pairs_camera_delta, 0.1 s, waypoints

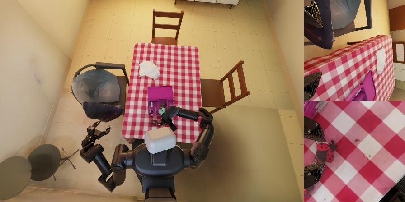R 125 227 1338, -1 34 94, -79 57 -22, 46. L -412 197 1159, 30 -52 80, 93 35 -12, 92. Camera 1368, 1 -33 -94

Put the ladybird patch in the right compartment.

R: position x=+0 y=-18 z=-22 rotation rx=+0.1 ry=-0.4 rz=+0.1 grip=-22
